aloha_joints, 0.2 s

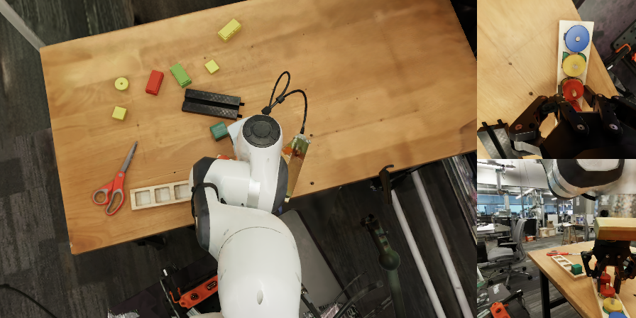R joints -28 -14 -1 -160 1 144 -75, 320 -179 33, -2 1 -100, -70 72 2, 37. Camera 119 -40 1118, 23 -11 -97, -44 -90 0
[-0.490, -0.253, -0.026, -2.796, 0.022, 2.517, -1.305, 0.46]

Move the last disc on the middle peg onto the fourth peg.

[-0.498, -0.374, -0.023, -2.784, 0.008, 2.407, -1.294, 0.00]
